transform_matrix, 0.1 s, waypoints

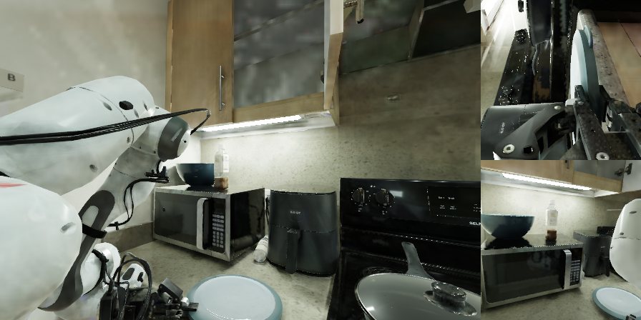R 362 19 26, 36 -93 -3, -3 2 -100, 16. Camera -28 -300 374, 90 44 5, 44 -90 1
matrix: -0.933 -0.031 0.358 0.362 -0.358 0.022 -0.933 0.019 0.021 -0.999 -0.032 0.026; gripper: 0.016

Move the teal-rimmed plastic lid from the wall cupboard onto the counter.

matrix: -0.929 0.004 0.369 0.372 -0.369 0.001 -0.929 0.025 -0.005 -1.000 0.001 0.016; gripper: 0.000
